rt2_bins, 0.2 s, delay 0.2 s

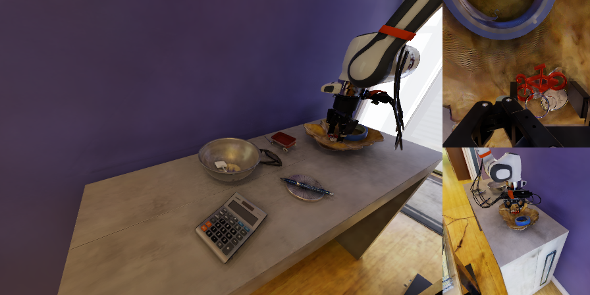R 522 18 38, -4 -1 -100, -88 48 3, 58. Camera 221 715 382, 74 -41 -53, -50 -86 -2

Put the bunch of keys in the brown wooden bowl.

0 133 129 127 129 125 128 202
